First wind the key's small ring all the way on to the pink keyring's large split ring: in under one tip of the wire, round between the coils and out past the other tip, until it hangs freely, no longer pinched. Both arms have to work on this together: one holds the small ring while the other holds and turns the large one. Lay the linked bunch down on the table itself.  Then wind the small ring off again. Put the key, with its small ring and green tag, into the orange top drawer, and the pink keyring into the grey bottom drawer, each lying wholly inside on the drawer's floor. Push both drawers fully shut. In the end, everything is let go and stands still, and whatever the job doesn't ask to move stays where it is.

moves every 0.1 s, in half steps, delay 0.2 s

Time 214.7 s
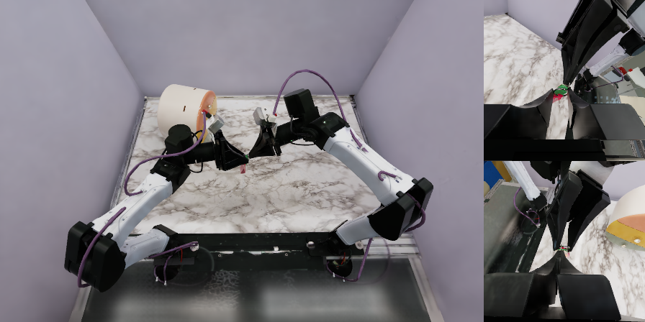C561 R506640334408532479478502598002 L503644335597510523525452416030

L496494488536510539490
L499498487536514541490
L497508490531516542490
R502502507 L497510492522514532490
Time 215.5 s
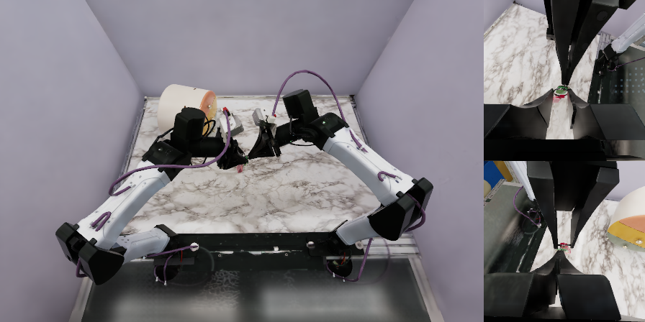C561 R506640333408532478477502597002 L503642333590537523530486406030

R500500504 L500502494
R500500504 L502500494
R500500504 L501498496
R500500504 L501498496
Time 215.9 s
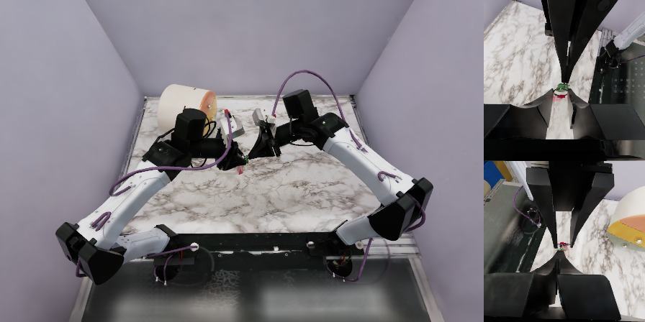C561 R506640333408532478477502597002 L502643333589539523530487405030

L501498496
L501498496
L501498496
L501498496
L501498496
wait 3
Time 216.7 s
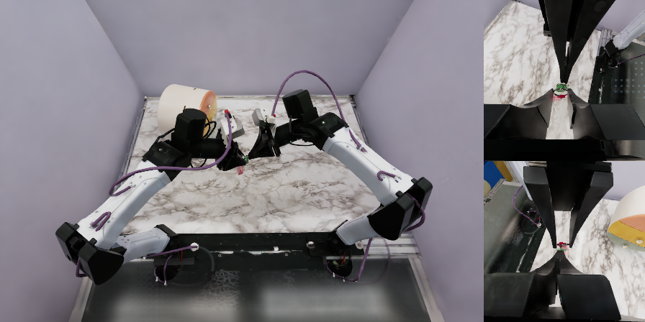C561 R506641333408532478477502597002 L503643333589539522529487405030

hold
L501498498513506505490
L501498496526512510490
L502498494539518515490
L500496494546520520490
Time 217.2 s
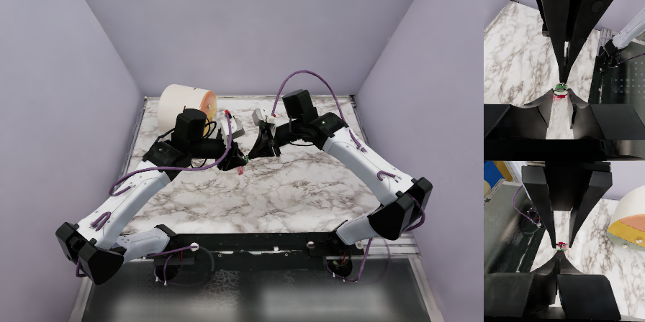C561 R506641333408533478478502597002 L503643332590539522528489405030

R498494499 L498496495550520521490
R498494499 L497494497552520522490
R498494499 L493496502554518521490
R499494497 L490494505554516521490
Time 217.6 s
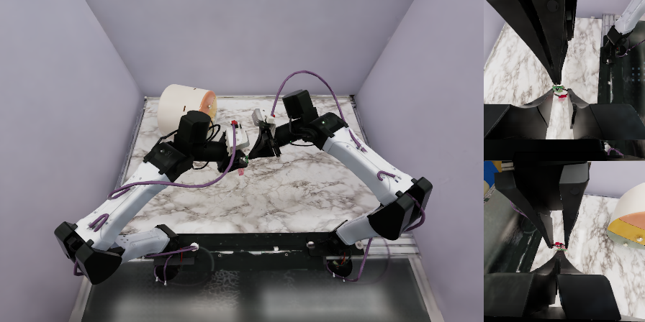C561 R506641333408533479478503598002 L504644330589541518516508402030

R499494497 L488492504555518519490
R499496497 L488492504555518519490
L488494504555518519490
L490494503555518519490
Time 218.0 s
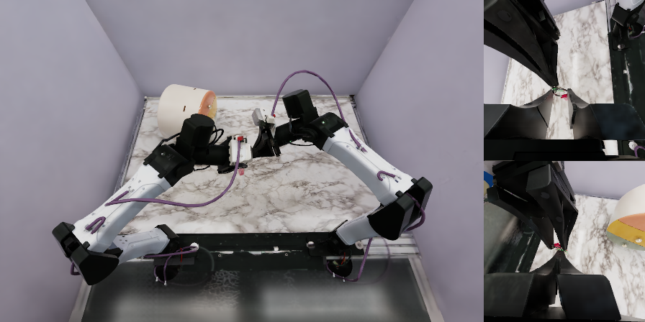C561 R506641333408533478478502597002 L504644330588544518504532405030

L490498503545516517490
L492500503537512514490
L492502503530510511490
L495502502525508512490
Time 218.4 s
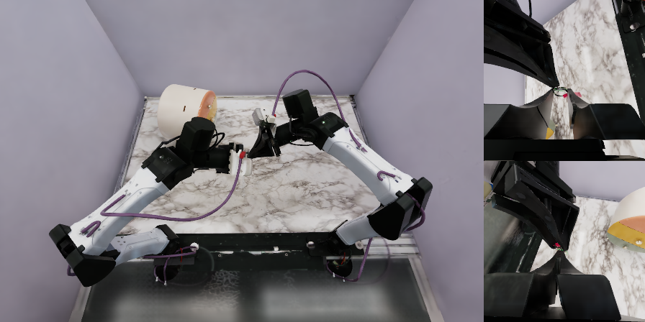C561 R505640333408532477477502597002 L504643330587546520492552415030

R501504503 L495504502517506511490
R501504503 L497504503511502511490
R502504501 L496504500506500507490
L496504500504500506490
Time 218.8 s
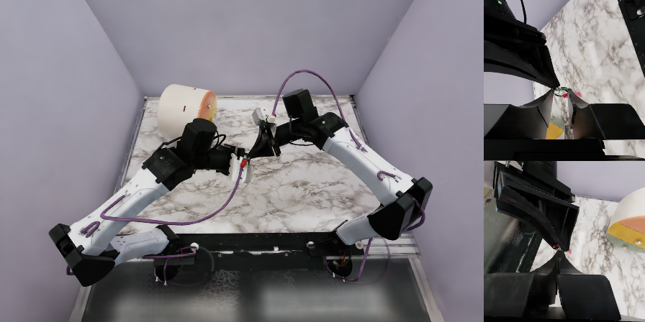C561 R505640333408532477477502597002 L504643330586547520485560422030

L496504500
L496504500
L496504500
L496502499
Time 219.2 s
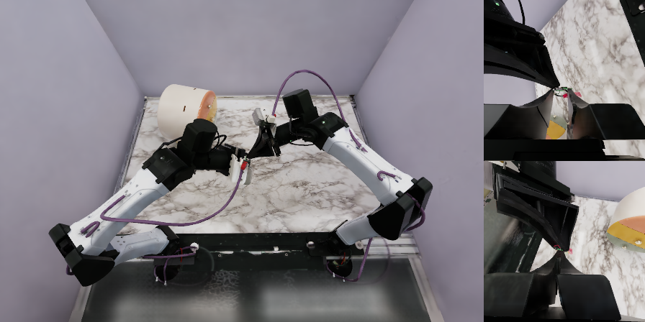C561 R505640333408532478477502597002 L504643330585548521484562423030

hold
hold
hold
hold
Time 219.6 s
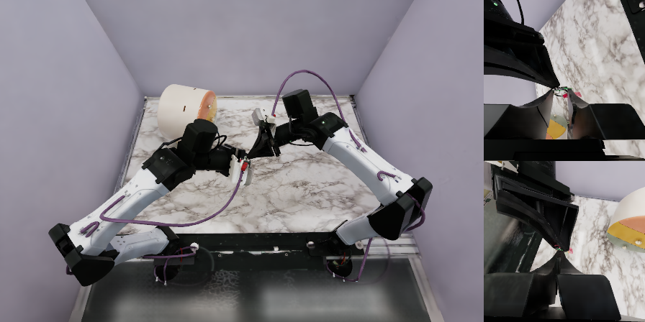C561 R505640333408532477477502597002 L504643330585549521483562424030

hold
L499502502494496498490
L499502502493494495490
L499502504479488492490
L499502504468482488490
L500502506456476486490
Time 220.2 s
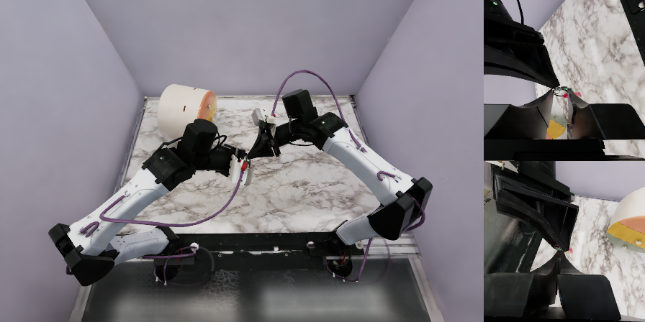C561 R505640333408532477477502597002 L504643330585549521484562423030

L502502505450474485490
L504500506448474485490
L504496506449474483490
R501498496 L504496506448474480490
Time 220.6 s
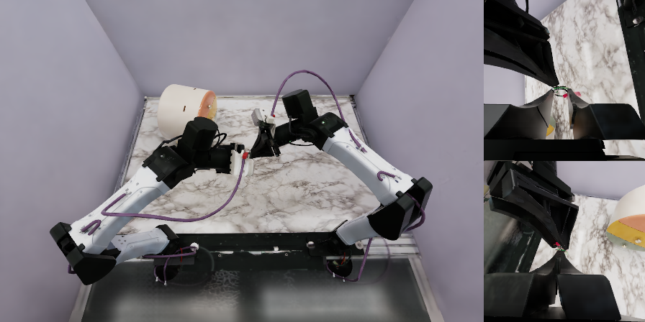C561 R505641333408533479478501598002 L504644330584549521494548413030

R500498496 L504496506448474480490
R500498496 L504496506448476480490
R500498496 L507494505448476480490
R500498496 L507494505448476480490
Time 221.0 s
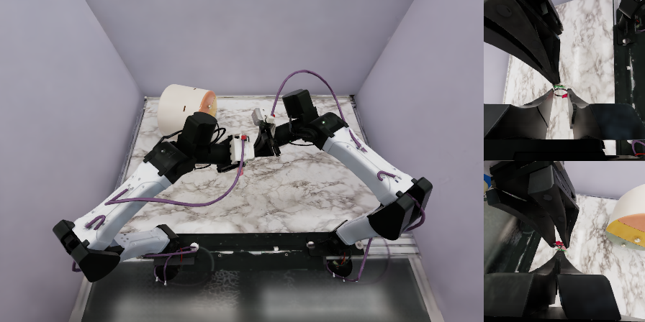C561 R505641334408533479478501598002 L503644331584549522509527404030

R500498496 L506494507450476481490
R500498496 L504494506463482486490
R500498496 L504496506476488491490
R500498496 L502496507486492492490
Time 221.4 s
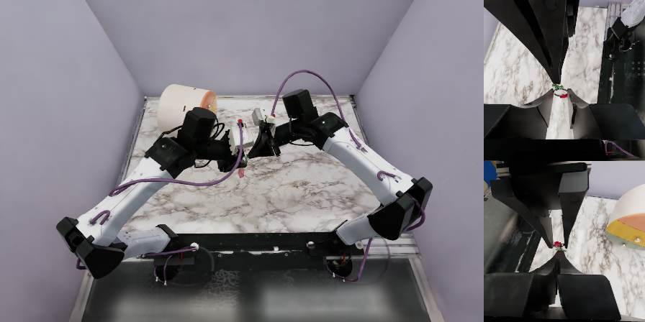C561 R505641334408533479478501598002 L504644331585548520521504402030

R500498496 L502496507493496495490
L503494510496496494490
L503496510498498495490
L503496510
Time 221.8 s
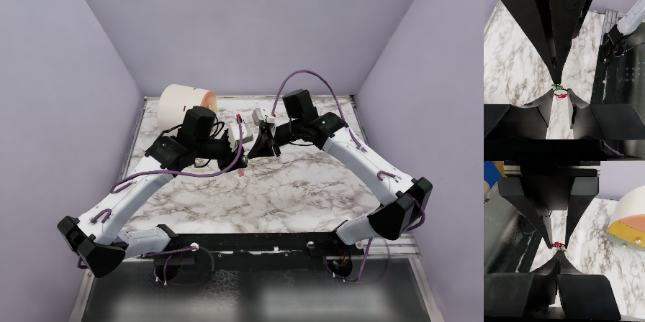C561 R505640333408532478478502597002 L504643330585549519524496403030

L503496510
L503494508
L502494505
L503494503
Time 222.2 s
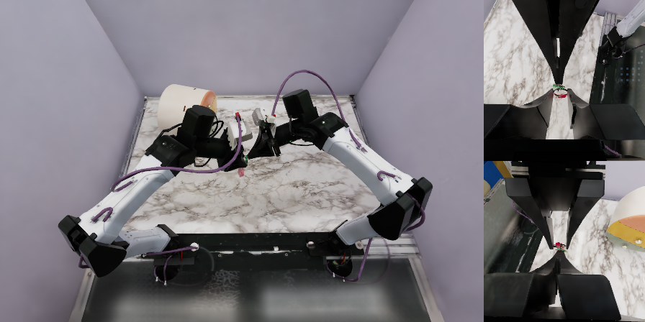C561 R505640333408532478477502597002 L504644331585548519525494403030

L504496501
hold
hold
hold
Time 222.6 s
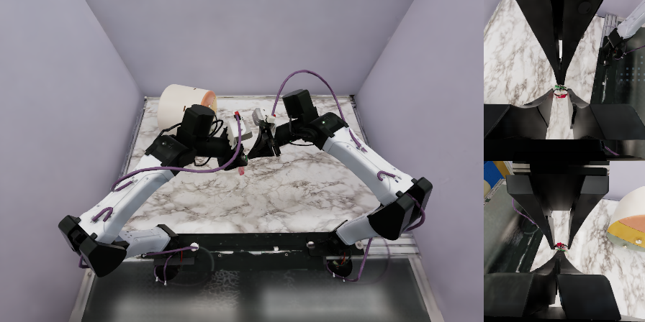C561 R505640333408532478477502597002 L504643332586547520526495403030

hold
R500500500500500500514
R500500500500500500507
R500500500500500500506
hold
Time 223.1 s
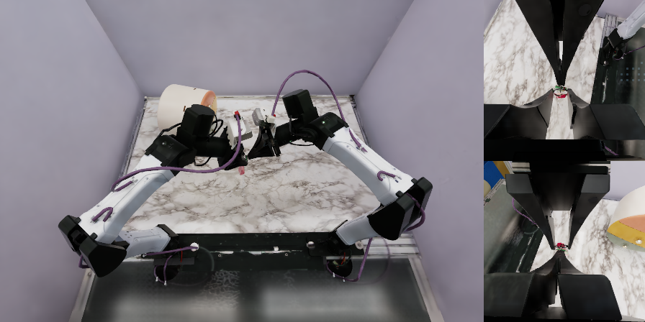C561 R505640333408532478477502597007 L504643332586547520526495403030

hold
hold
hold
R500500500500500500508
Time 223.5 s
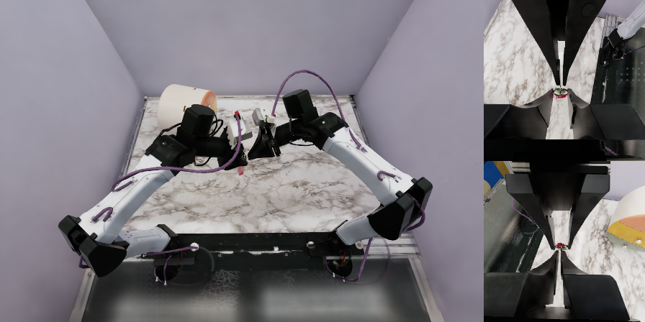C561 R505640333408532478477502597007 L504643332586547520526495403030

R500500500500500500508
R500500500500500500506
hold
hold
hold
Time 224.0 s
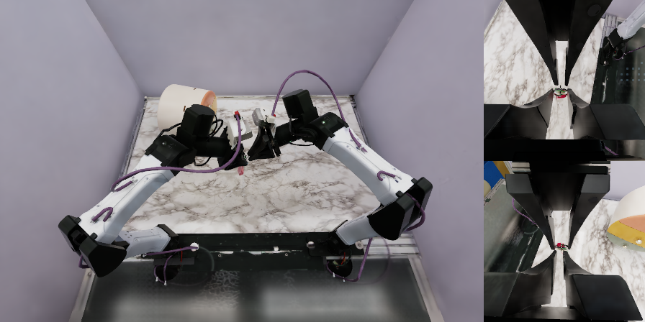C561 R505640333408532478477502597014 L504643332586547520525495403030

R509498504
R516494504
R521492506
R518490505
R514484503504498501506
R514480503506496502506
R515476506507496505505
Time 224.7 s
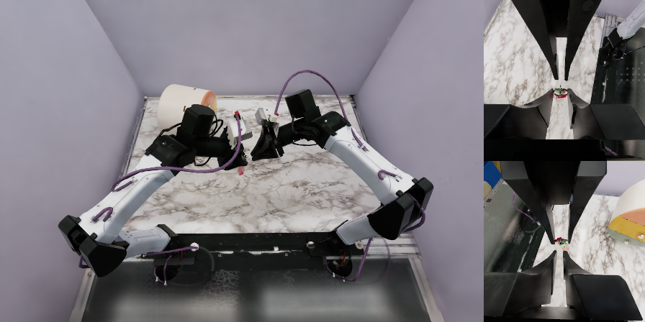C561 R508642334408533478479505598015 L504643332586547520525495403030

R516476508507498505500
R511482506505498504500
R505482504505498504500
R501480503505496504500
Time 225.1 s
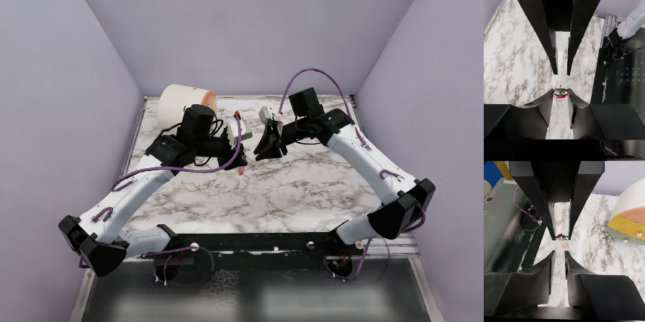C561 R511641334408534478478504598020 L504643332586547520525495403030

R499480504507498505500
R499480504507498505500
R498484506505498504500
R498484506505498504500
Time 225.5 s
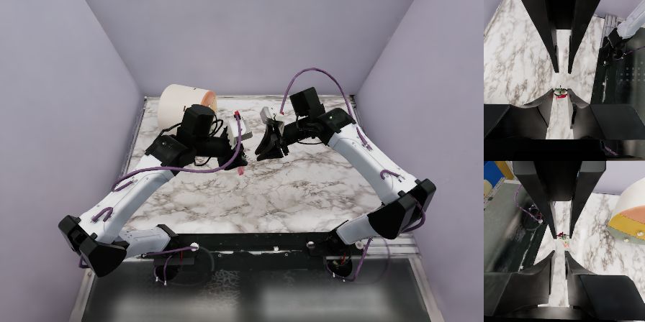C561 R511641334409534478478505597020 L504643332586547520525495403030

R498488506
hold
R499508502
R499508502
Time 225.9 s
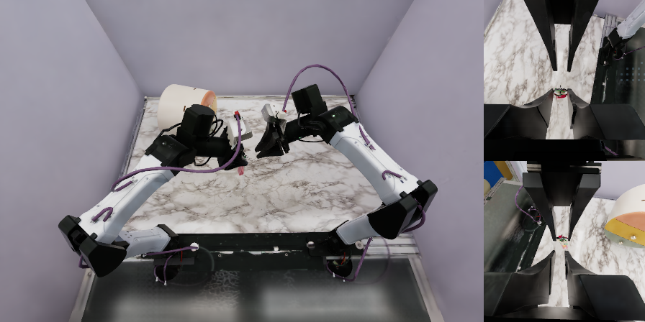C561 R511637334408532478477501597020 L504643332586547520525495403030

R499508502
R499508502
R499506502
hold
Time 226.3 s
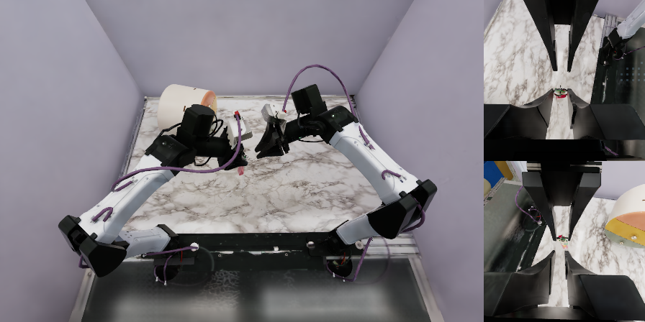C561 R511638334408532478477501597020 L504643332586547520525495403030

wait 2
R521508519499510502500
R544512536499520502500
R562518551499530504505 L476518491493494512490
R566512551502532505505 L452536480486488525490
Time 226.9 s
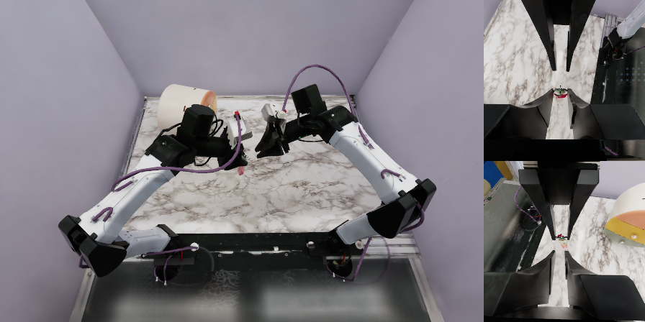C561 R512639336408533479479502598020 L504643332586547520525495403030

R545496528506522507500 L452536480486488527490
R541488528510520508500 L436542476483482532490
R544492532507522509500 L425542473484480537490
R537498527506520507500 L433532479488482532490
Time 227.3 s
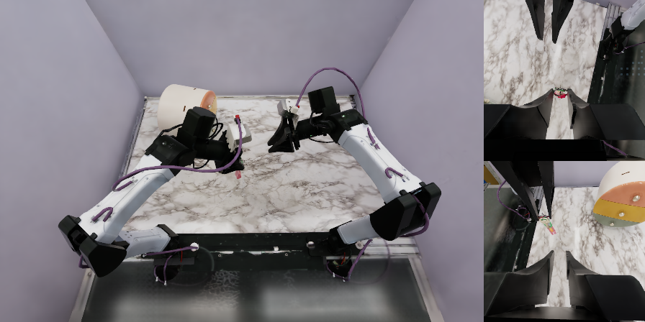C561 R522643344406532493495505600025 L501647330582555518528491404030

R540500535506522507505 L425534473487480536490
R535496537506522507505 L419536471485478539490
R526496527506518507500 L428528475490482532490
R514498535506520507500 L421534472488480536490
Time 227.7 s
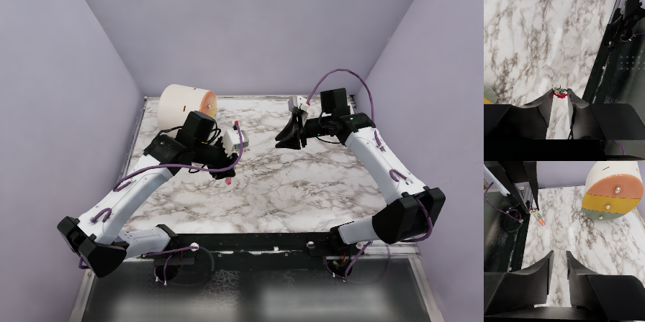C561 R529645350405530504505504600027 L493653327571568518535488407030

R495498541508520507500 L415538470485478539490
R491494535508518507500 L426532474489482534490
R472496545511520506500 L419540471486480537490
R458498555511524506500 L414548467482478542490
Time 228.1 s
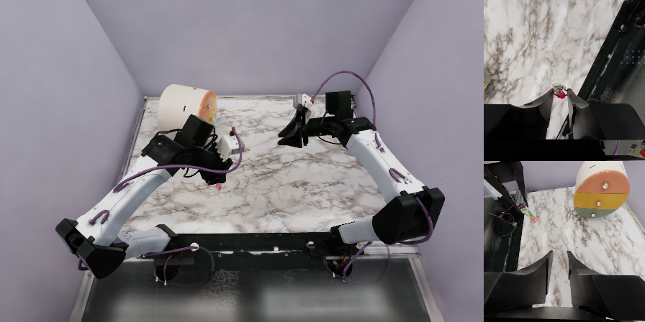C561 R531647355405528512513505599029 L485658324559579518543488411030

R459498546511520504500 L424542469484480537490
R451506556509522505500 L416550462481480540490
R448512568506526507500 L409558457477478545490
R458514559504524506500 L418552462479480539490
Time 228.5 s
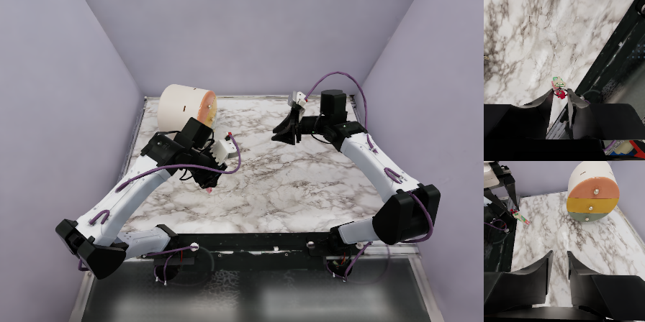C561 R526646360405525518519502598029 L478662321547587517550490414030

R451514561504524506500 L413552458478478541490
R449510566508526507500 L409554457477476545490
R457502556510524508500 L421548459479478539490
R449502562510524508500 L415550455477476543490
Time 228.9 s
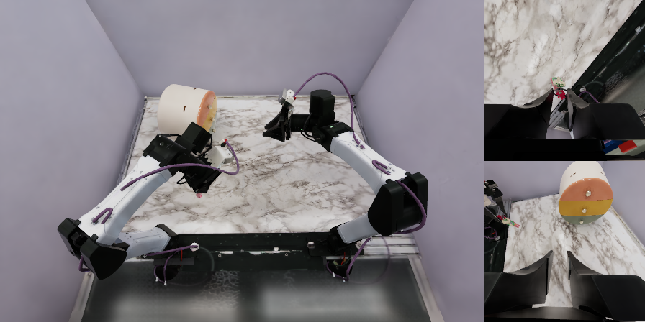C561 R520650367406523524526503597029 L469668318532594513557492418030

R447496567511528511500 L408552454476476546490
R456490558512524509500 L419546459478478541490
R450486564513526511500 L424548463478480541490
R446474574515528512500 L435550469478480541490
